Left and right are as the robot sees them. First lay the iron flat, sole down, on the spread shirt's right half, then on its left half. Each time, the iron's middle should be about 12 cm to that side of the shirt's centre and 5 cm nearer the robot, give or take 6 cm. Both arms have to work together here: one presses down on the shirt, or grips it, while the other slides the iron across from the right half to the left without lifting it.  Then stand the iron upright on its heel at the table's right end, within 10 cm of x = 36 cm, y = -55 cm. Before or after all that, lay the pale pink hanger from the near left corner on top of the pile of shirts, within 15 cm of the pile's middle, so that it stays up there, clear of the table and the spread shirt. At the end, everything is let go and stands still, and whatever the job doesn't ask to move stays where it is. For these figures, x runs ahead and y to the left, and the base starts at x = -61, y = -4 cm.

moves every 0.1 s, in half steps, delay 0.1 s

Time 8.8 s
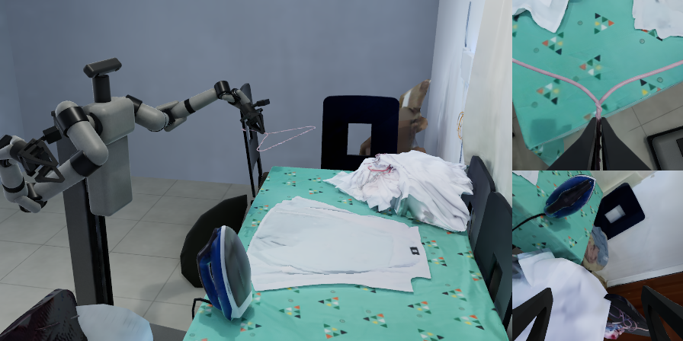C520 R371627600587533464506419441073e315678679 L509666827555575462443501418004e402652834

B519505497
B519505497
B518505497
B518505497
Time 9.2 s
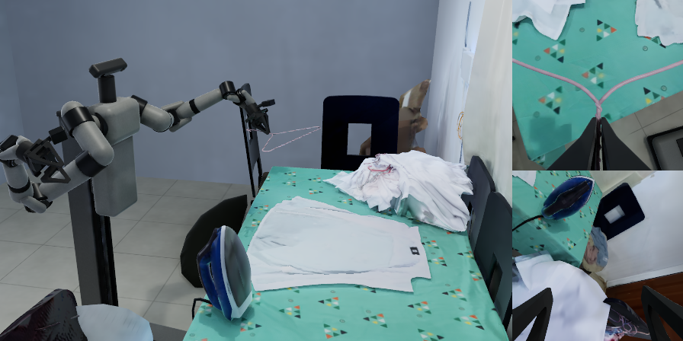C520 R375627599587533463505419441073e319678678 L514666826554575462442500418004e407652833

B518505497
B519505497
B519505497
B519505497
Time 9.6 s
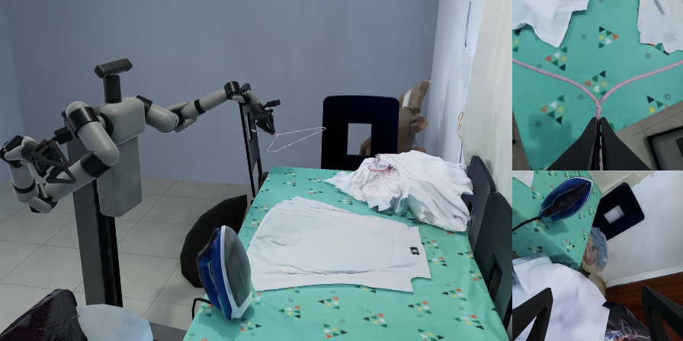C520 R379627598587533462505419441073e324678678 L520666824554575461442500419004e412652832

B519505497
B519505497
B519505497
B519505497
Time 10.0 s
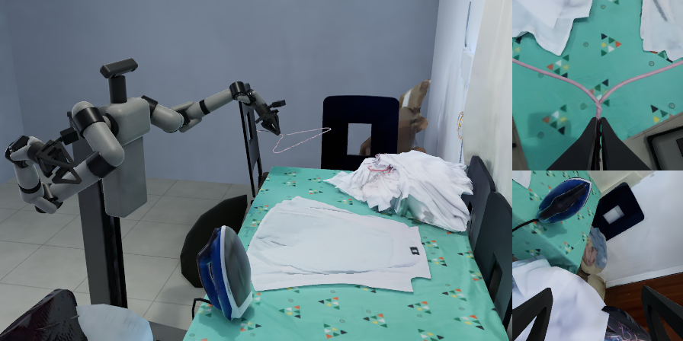C520 R383627597586533462505419441073e328678677 L525666822554575461441500419004e418652831

B518505497
B518505497
B518505497
B519505497
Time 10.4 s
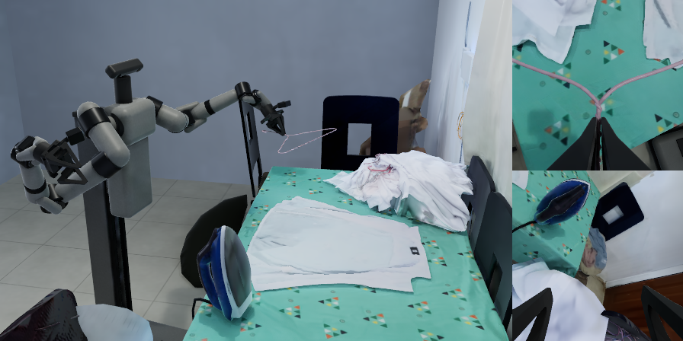C520 R387627597586533461504419441073e333678677 L531666820554575461441500420004e423652830

B519505497
B519505497
B519505497
B519505497
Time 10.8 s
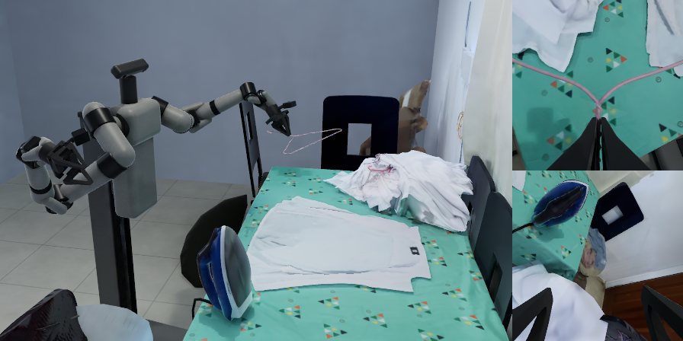C520 R391627596586533461504419441073e337678676 L536666819553575460440500420004e429652828

B519505497
B519505497
B519505497
B518505497
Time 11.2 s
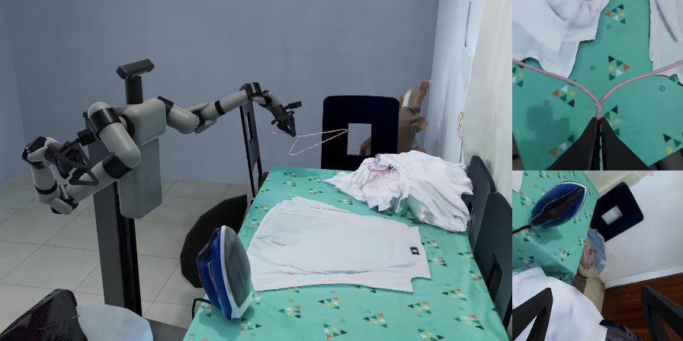C520 R395627595586533460503419441073e342678675 L541666817553575460440500420004e434652827

B518505497
B518505497
B519505497
B519505497
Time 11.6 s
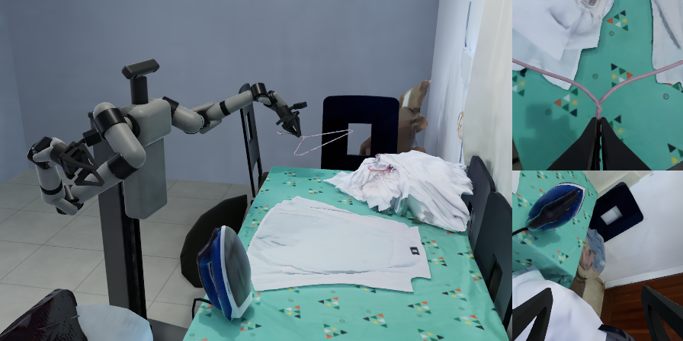C520 R399627594585533460503419441073e346678675 L547666815553575460439500421004e440652826

B519505497
B519505497
B519505497
B518505497
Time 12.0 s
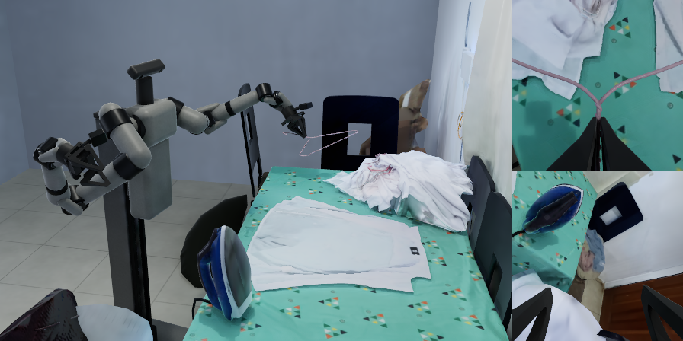C520 R403627593585533459503419441073e351678674 L552666813553575459439500421004e445652824

B518505497
B518505497
B519505497
B519505497
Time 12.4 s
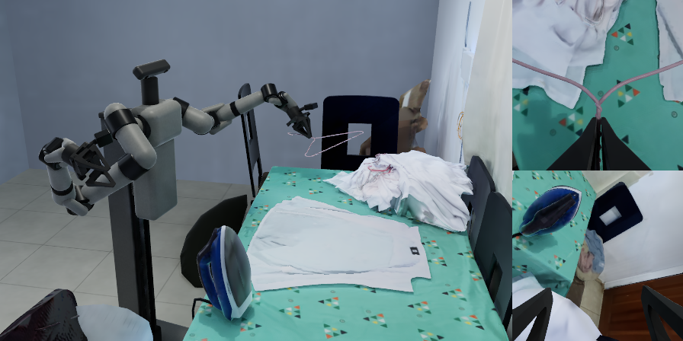C520 R407627592585533459502419441073e355678673 L557666811552575459438500421004e451652823

B519505497
B519505497
B519505497
B519505497
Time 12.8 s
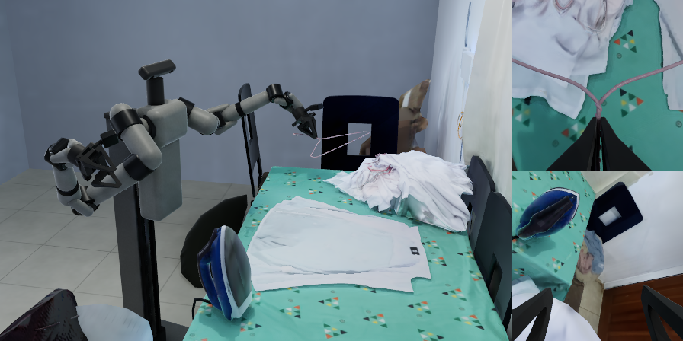C520 R411627590585533458502419441073e360678673 L563666809552575459438500422004e456652822

B519505497
B518505497
B518505497
B518505497
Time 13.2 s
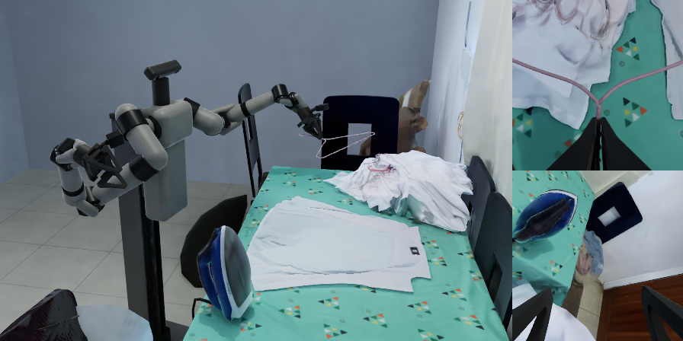C520 R415627589584533458502419441073e365678672 L568666807552575458437500422004e462652820

B518505497
B519505497
B519505497
B519505497
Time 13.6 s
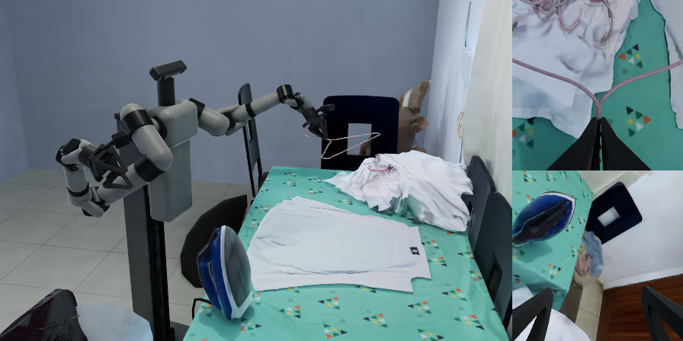C520 R419627588584533457501419441073e369678671 L573666805552575458437500423004e467652819

B519505497
B519505497
B519505496
B519505496
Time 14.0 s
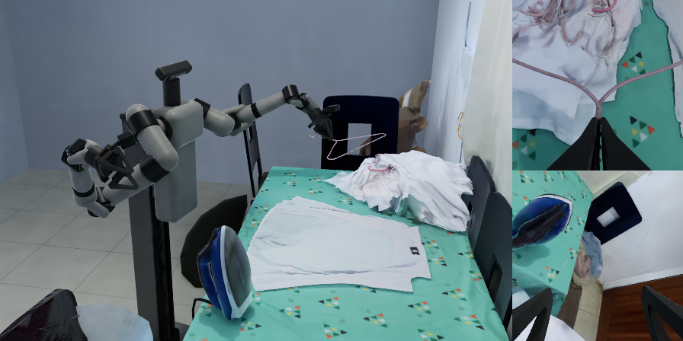C520 R423627587584533457501419441073e373678670 L579666802551575458436500423004e472652817

B518505497
B518505497
B518505497
B518505497
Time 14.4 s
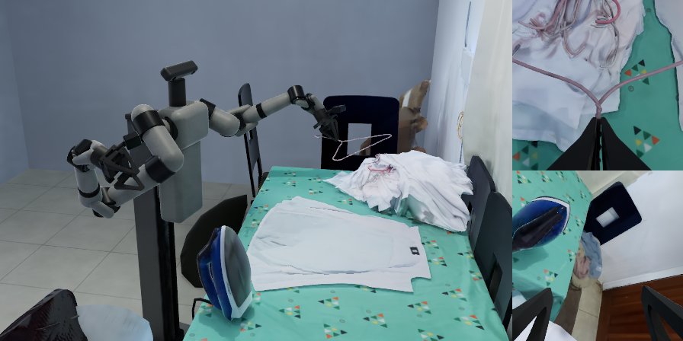C520 R427627586584533456500419441073e378678669 L584666800551575457436500423004e478652816

B519505497
B519505497
B519505497
B519505497
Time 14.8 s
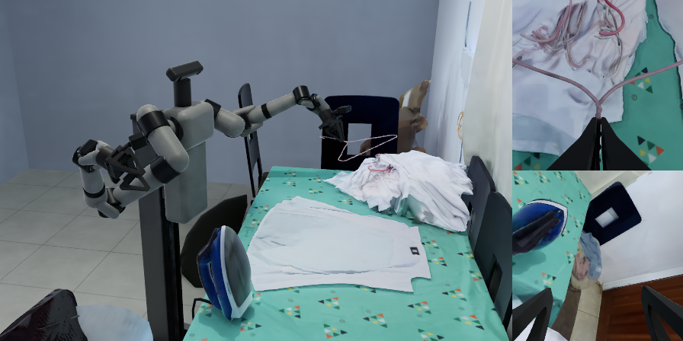C520 R431627585583533456500419441073e382678668 L589666798551575457435500424004e483652814

B519505497
B519505497
B518505497
B518505497
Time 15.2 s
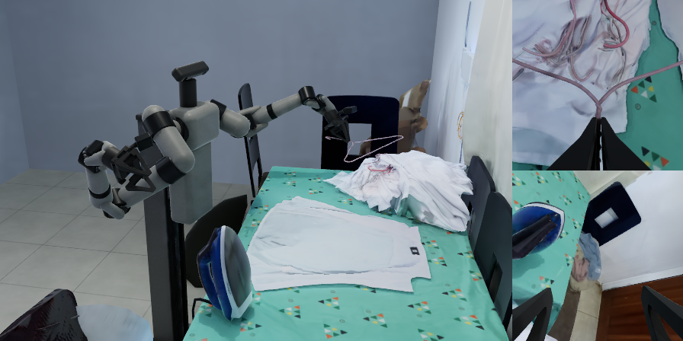C520 R435627583583533455500419441073e387678667 L595666796551575457435500424004e489652813

B518505497
B519505497
B519505497
B519505497
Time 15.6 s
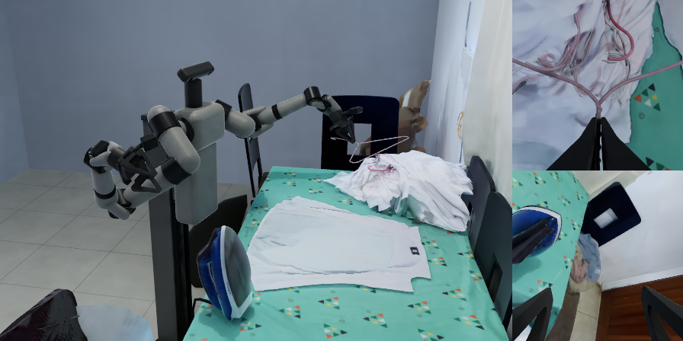C520 R439627582583533455499419441073e391678666 L600666793550575457434500425004e494652811

B519505497
B518505497
B518505497
B518505497
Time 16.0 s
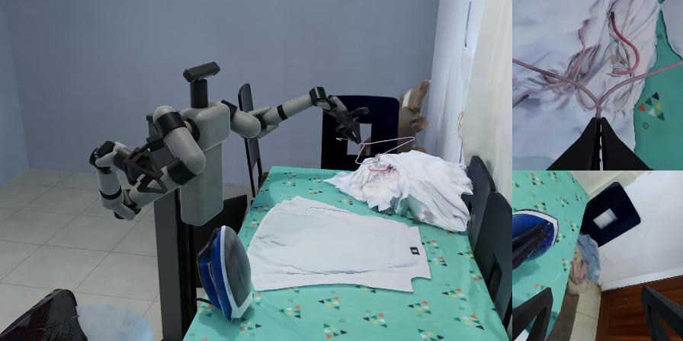C520 R443627581583533454499419441073e396678665 L605666791550575456434500425004e499652810

B519505497
B519505497
B519505497
B519505497
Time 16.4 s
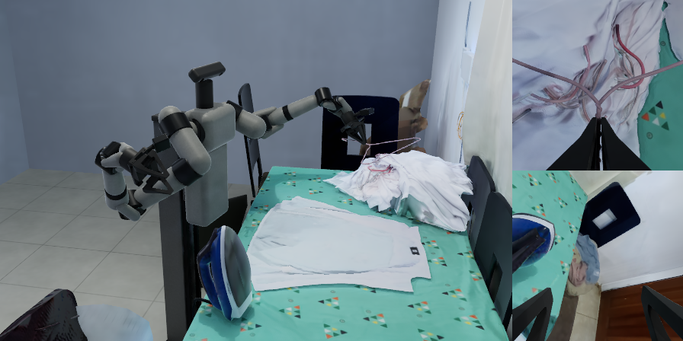C520 R447627579582533454499419441073e400678664 L610666789550575456433500425004e505652808

B518505497
B518505497
B518505497
B519505497
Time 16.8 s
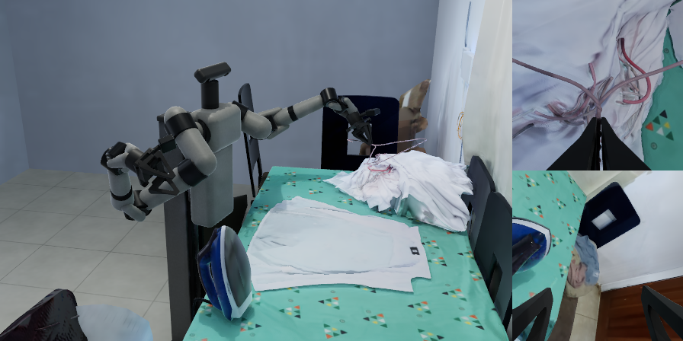C520 R450627578582533453498419441073e405678663 L616666786550575456433500426004e510652806

B519505497
B519505497
B519505496
B518505497
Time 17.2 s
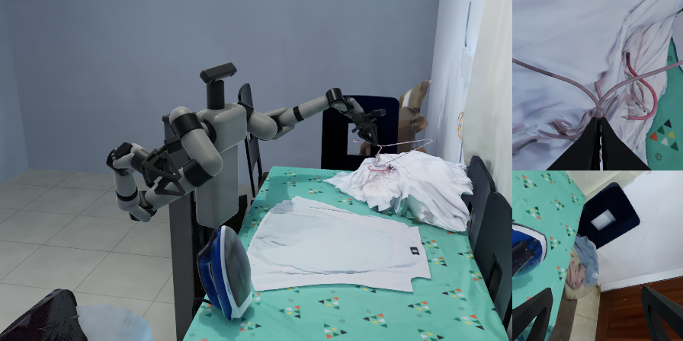C520 R454627577582533453498419441073e409678662 L621666784549575455432500426004e515652804

B518505497
B518505497
B519505497
B519505497
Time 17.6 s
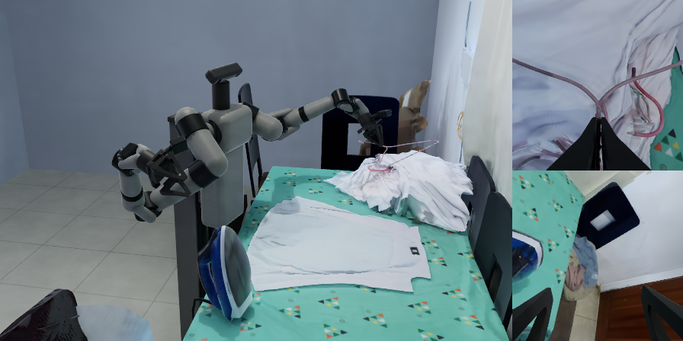C520 R458627575581533452498419441073e413678661 L626666781549575455432500427004e521652803

B519505497
B519505497
B513504498
B509503499
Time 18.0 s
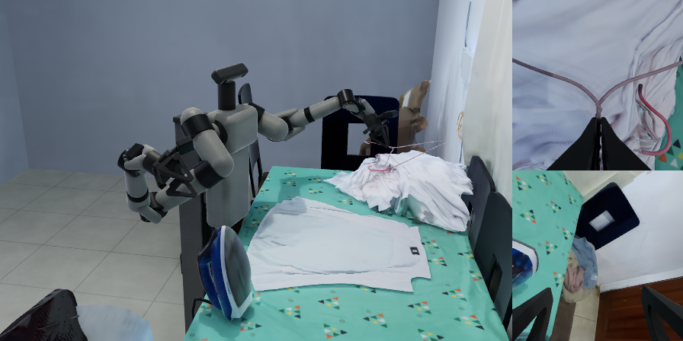C520 R462627574581533452497419441073e418678660 L631666779549575455432500427004e526652801

hold
hold
hold
hold
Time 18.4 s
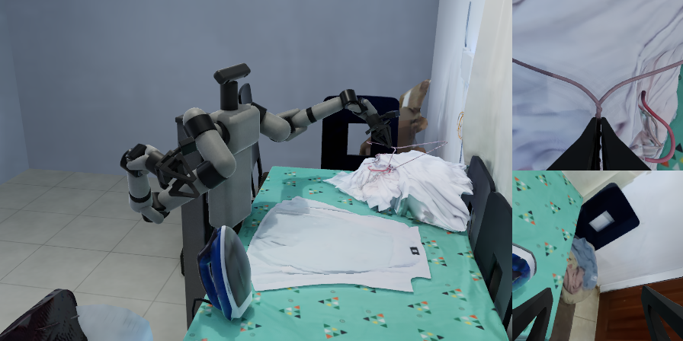C520 R464627573581533451497419441073e419678660 L633666778549575455431500427004e528652800

hold
R495510498503502494500 L505500502500496500496
R491518496510502488500 L511498503
R483534493516504480500 L519496506500492500496
R476540493521504475500 L523498508502490499496
R464556492528508467500 L522502504501492497496
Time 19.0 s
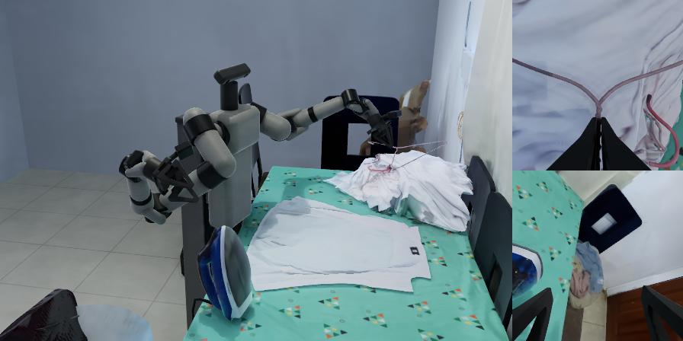C520 R462632573583530453490425435073e421680662 L635666779550575456434500425004e529651800

R458566493533510464500 L521504505499494498496
R453574500535510463500 L512510505
R449576507535510463500 L506510503
R448586521541510467500 L503510501
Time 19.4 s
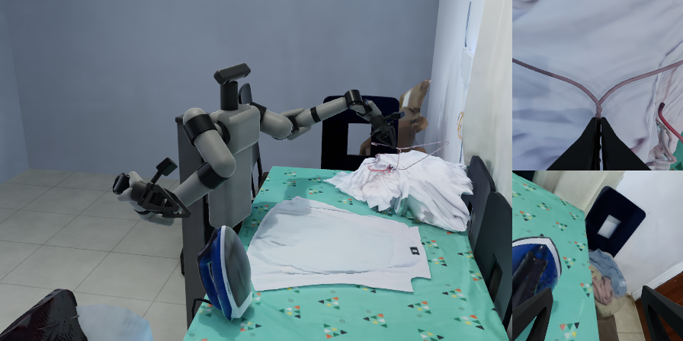C520 R454644572587519454470446421073e425684670 L638667780551575458437500423004e531650799

R446594531545508469500 L503512501
R456600549545502478500 L503510501
R464604560544496485500 L501512502
R477590562539492493500 L501510502
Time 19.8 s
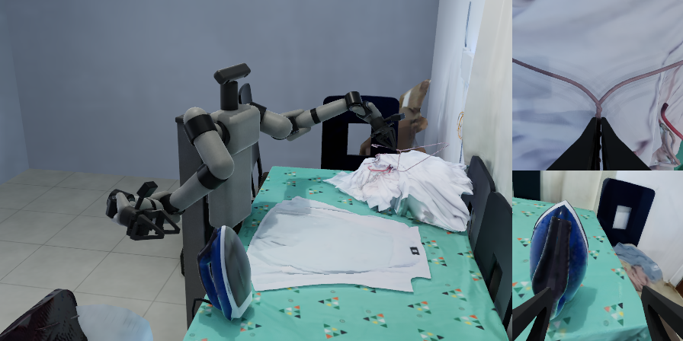C520 R445663579589516457460478411073e428686681 L638669780551575458437500423004e531651799

R484578556534490496500 L501512502
R493556542523490497500e501496527 L501514502
R494542531517494498500e503498519 L501514502
R495524516509498500500 L501510502
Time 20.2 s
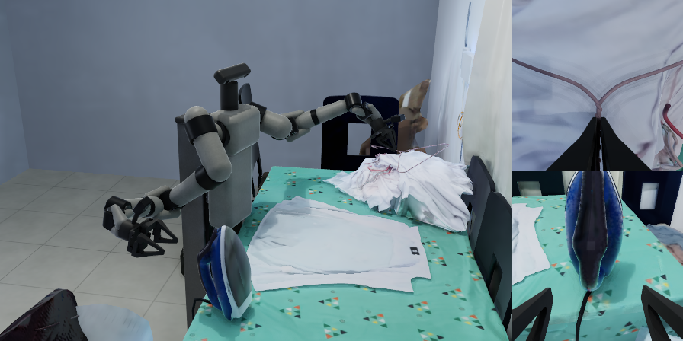C520 R443676588592520466466497406073e428685688 L638670779552574458437500423004e531652799

R497514506 L501506502
R496506502
R498506501
R498506501
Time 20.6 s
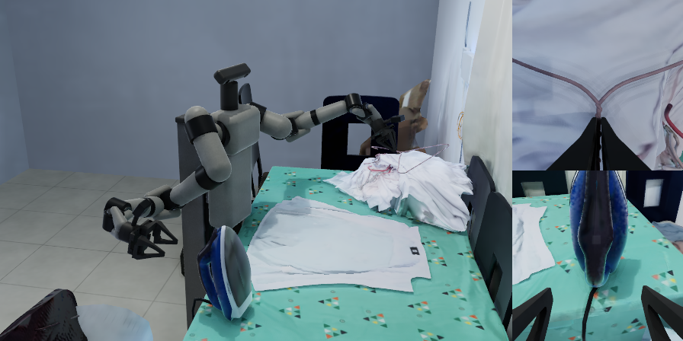C520 R443677590592520468467499406073e428685689 L638671779552574458437500423004e530652799

R496506502
R499506503
hold
hold
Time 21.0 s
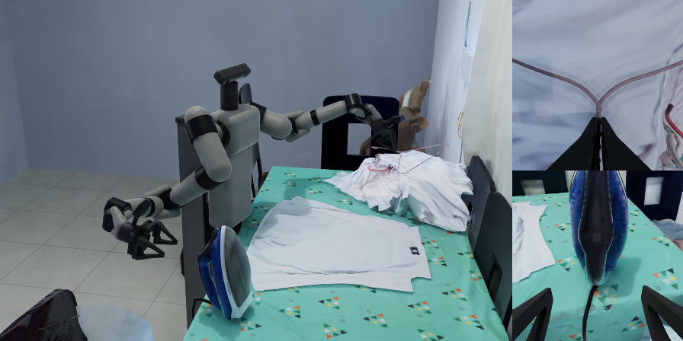C520 R443678590592521468467500406073e428685689 L639671780552574458437501423004e530652799

hold
hold
R513504495498498496500 L500500500500500500523
R525508491497498495500 L500500500500500500523
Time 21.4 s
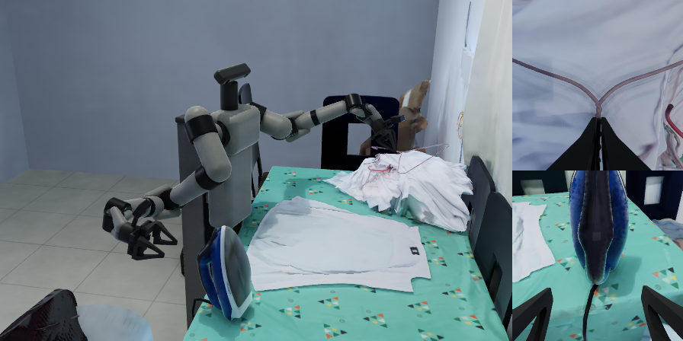C520 R443678590592521468467500406073e428686689 L639671780552574458437501423006e530652799

R543514484494496489500 L500500500500500500519
R556514477492496484500
R572512473492494481500 L498490501
R574510472492496484500 L496480502
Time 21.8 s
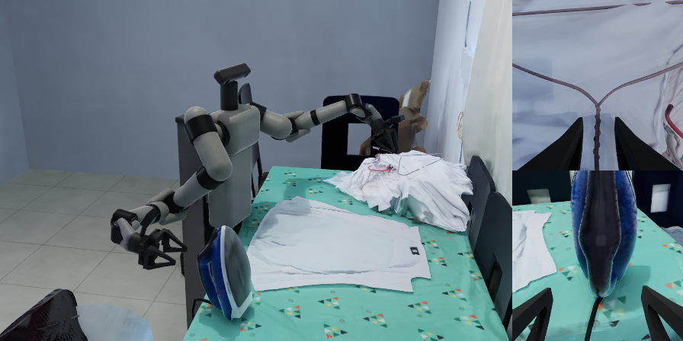C520 R451683588595513471470502405073e432688688 L639671779552574458437501423026e531652799

R573506475491498487500 L494464501
R569500477491500487500e522512490 L493452499
R553496481493500490500e512506493 L495456498
R540494485496500493500 L495466498
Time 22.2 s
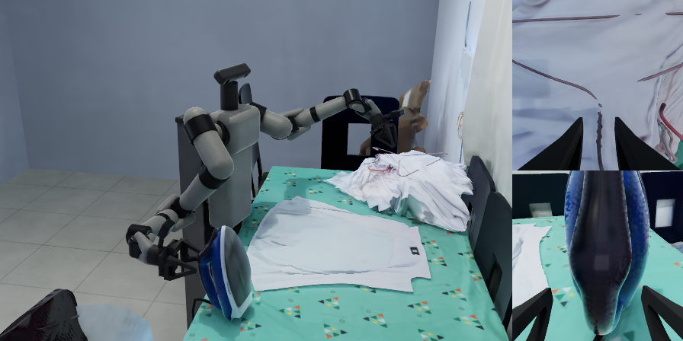C520 R465686583596504472472502404073e438691686 L638665781553574458437501422026e531650799

R521490489 L495482498
R513490495 L497490499
R503492496
R503492496
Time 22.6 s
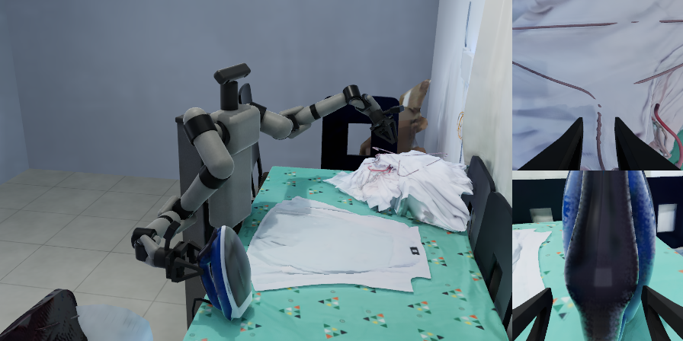C520 R468686582596501473473502404073e439692685 L637662781553574458437501422026e531649799

R503492496
R503492496
R501494497
R501496497
hold
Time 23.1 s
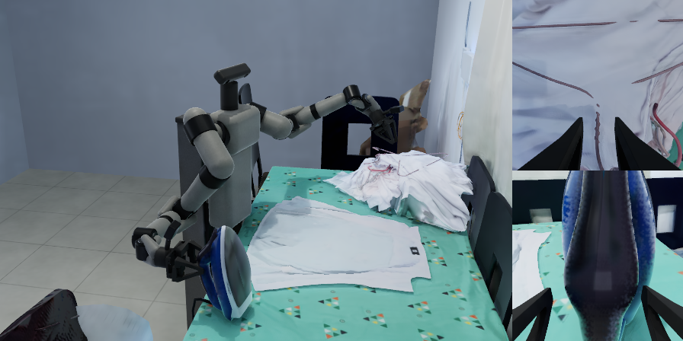C520 R469685582596501472472502404073e439692685 L637662780552574458437500422026e531649799

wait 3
R499500498498500501460 L494500485504502503500
R498500496498500501460 L488502470507504505500
R498502496500500500460 L480504445512508510500
R499500498500500500460 L474504430516510512500
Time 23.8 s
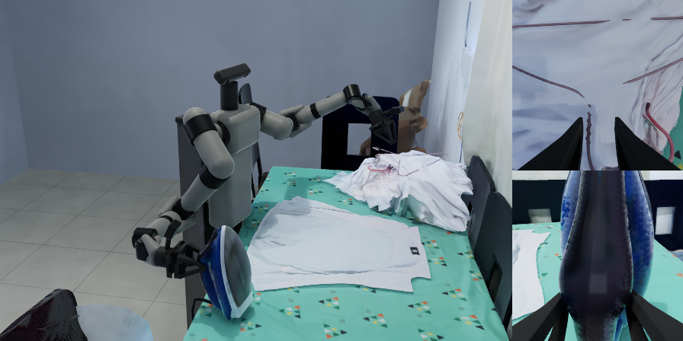C520 R469685582596501472472500404045e439692685 L635662777550577459436501423026e532647800

R499500498500500500460 L466506411519514515500
R500500500500500500460 L464502403521514514500
L463496397521516514500
L463494397522516516500
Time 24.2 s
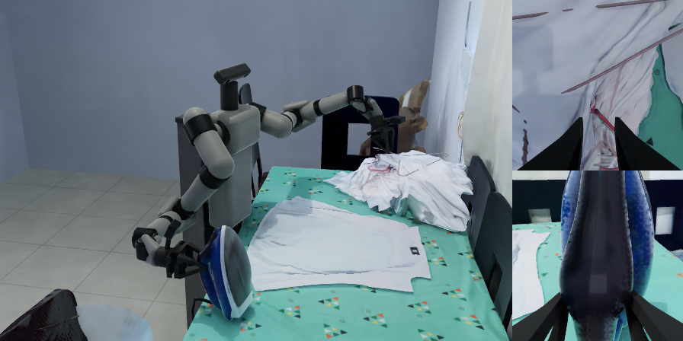C520 R469685582596501472472500404045e439692685 L627666760535587466430501429026e537641799

L464490399521514514500
L468480397522516511500
L471472395518516508500e554408453
L469470392518516508500
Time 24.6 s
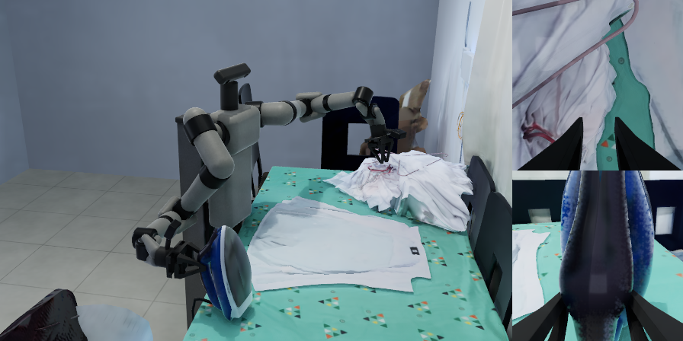C520 R469685582596501472472500404045e439692685 L618670740518596478422500437026e546628793

L478466403517512507500e541400428
L478468403517514507500e536410419
L484468415513512502500e528430429
L495464432508510498500
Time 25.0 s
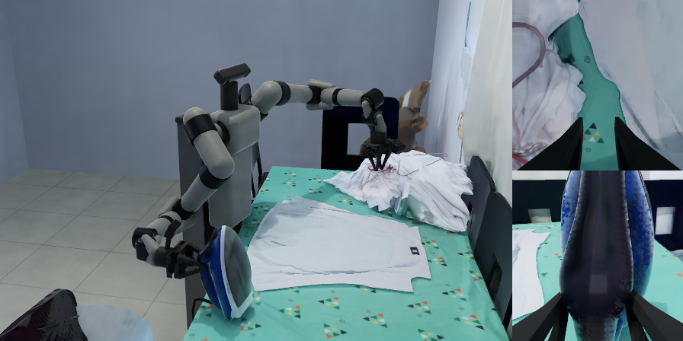C520 R469685582596501472472500404045e439692685 L610671725506599489418499443026e554614783

L508474464502504495500
L507488487
hold
hold
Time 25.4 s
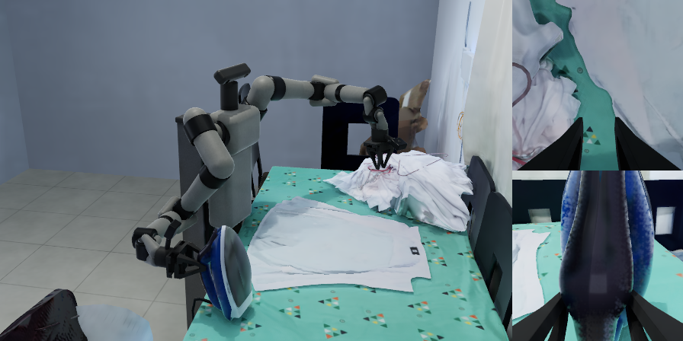C520 R469685582596501472472500404045e439692685 L610667718507599490416501446026e556609776

hold
R509494495504500507490 L492502506497504499500
R519488492508500514490 L481502515495506498500
R534478484511498528490 L455504531491512496500
